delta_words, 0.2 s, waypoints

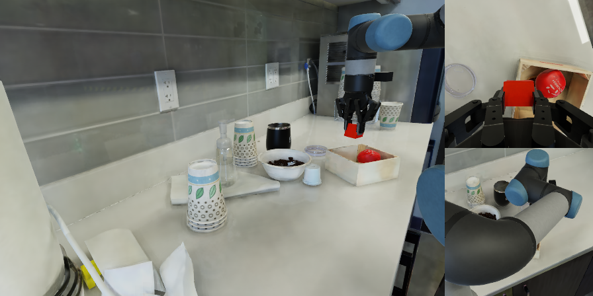R 384 206 739, 0 100 0, 41 0 -91, 31. Camera 328, -2 31 95, 100 7 0

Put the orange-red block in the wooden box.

R left 39 down 9 near 77 cw 5 close 31
